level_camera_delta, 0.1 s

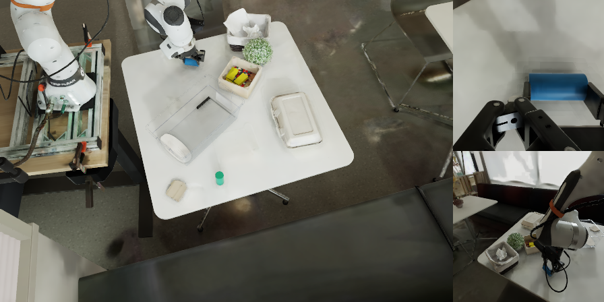R -168 1170 1019, 5 96 27, 98 0 -19, 60. Camera 1200, -2 89 45, 100 2 0

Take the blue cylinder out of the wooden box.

R502502500500500500460
